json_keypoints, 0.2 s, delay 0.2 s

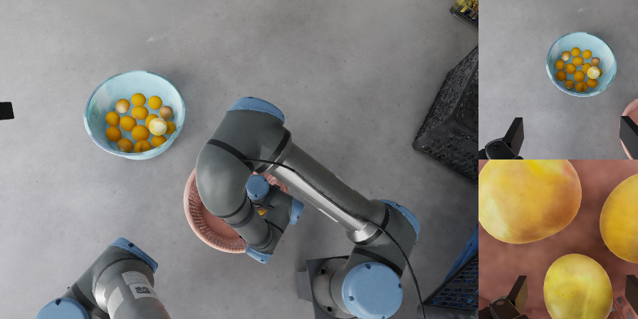R 298 -161 30, -3 -10 -99, 79 -61 4, 88. L 377 380 777, 48 0 -88, -1 -100 -1, 88. Camera 71 -5 1323, 31 -8 -95, -11 -99 5
{"right": {"points": [301.7, -149.4, 149.3, 255.6, -128.2, 27.9, 340.6, -194.0, 31.8]}, "left": {"points": [319.5, 380.6, 882.6, 376.9, 326.7, 777.2, 378.0, 434.3, 777.8]}}

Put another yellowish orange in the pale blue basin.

{"right": {"points": [302.4, -148.1, 149.3, 273.4, -140.0, 28.7, 324.1, -179.7, 31.1]}}
